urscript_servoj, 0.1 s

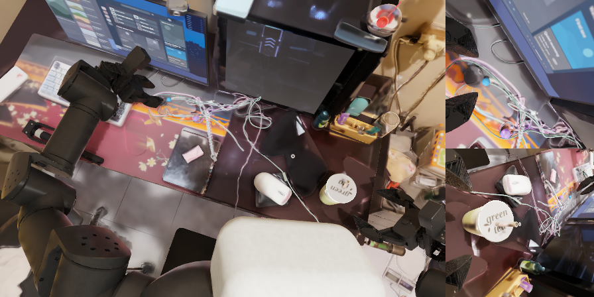R joints 19 -23 -20 -122 10 26 78, 354 -255 140, 38 66 -64, 87 -50 0, 92. L joints -25 49 -20 -72 9 37 -52, 530 424 60, 40 -34 -85, -65 -76 0, 54. Camera 104 65 1052, 30 9 -95, 30 -95 0
servoj([0.3331, -0.3933, -0.3406, -2.1275, 0.1793, 0.4561, 1.3614]) # right
rq_move(0) # right
servoj([-0.4431, 0.8498, -0.3489, -1.2651, 0.1577, 0.6500, -0.9129]) # left
rq_move(107) # left

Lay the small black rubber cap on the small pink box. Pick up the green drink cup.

servoj([0.3339, -0.3932, -0.3383, -2.1264, 0.1804, 0.4542, 1.3602]) # right
servoj([-0.4443, 0.8476, -0.3509, -1.2621, 0.1557, 0.6511, -0.9133]) # left
rq_move(106) # left
